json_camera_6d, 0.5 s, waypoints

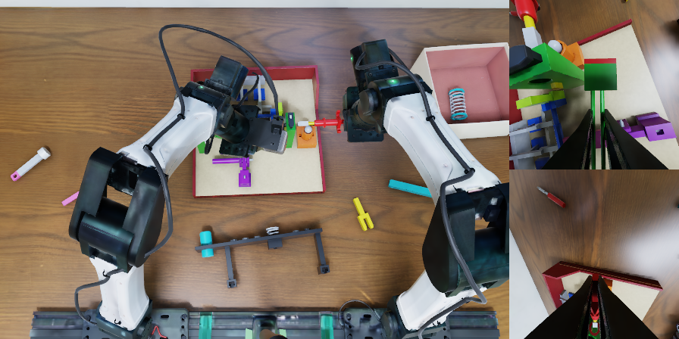R 202 -99 871, -1 4 100, 5 100 -4, 8. L 12 -55 899, 51 24 82, -23 96 -14, 16. Camera 900, 0 -32 -95
{"right": {"position": [0.202, -0.099, 0.871], "rotation": [0.999, -0.047, 0.015, 0.047, 0.998, -0.038], "gripper": 0.008}, "left": {"position": [0.012, -0.055, 0.899], "rotation": [0.828, 0.119, -0.548, -0.231, 0.963, -0.140], "gripper": 0.016}}

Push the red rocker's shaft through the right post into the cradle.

{"right": {"position": [0.202, -0.099, 0.871], "rotation": [0.999, -0.047, 0.014, 0.047, 0.998, -0.037], "gripper": 0.000}, "left": {"position": [0.007, -0.055, 0.899], "rotation": [0.828, 0.118, -0.548, -0.230, 0.963, -0.141], "gripper": 0.000}}
